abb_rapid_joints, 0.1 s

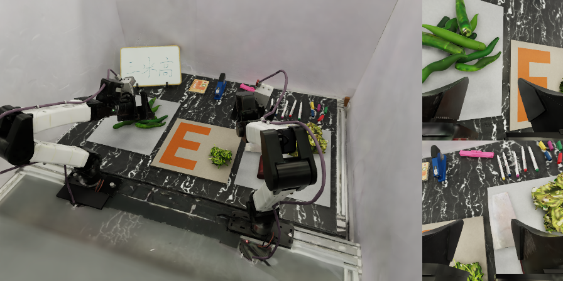R joints 27 73 36 11 28 21, 360 -195 142, 93 -5 -37, -11 -98 -14, 88. L joints -13 53 27 -9 -2 -23, 280 231 109, 81 -15 -56, 4 -95 31, 88. Camera -427 -285 829, 66 21 -72, 30 -95 -1
T_ROB_R: MoveAbsJ [27.5,73.0,36.4,10.8,27.8,21.5], vmax, fine, tool0;
T_ROB_R: g_MoveTo 87.8;
T_ROB_L: MoveAbsJ [-13.0,53.1,26.9,-9.3,-2.2,-23.5], vmax, fine, tool0;
T_ROB_L: g_MoveTo 87.8;

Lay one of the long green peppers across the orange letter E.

T_ROB_L: MoveAbsJ [-10.4,54.1,28.1,-11.8,4.0,-18.6], vmax, fine, tool0;
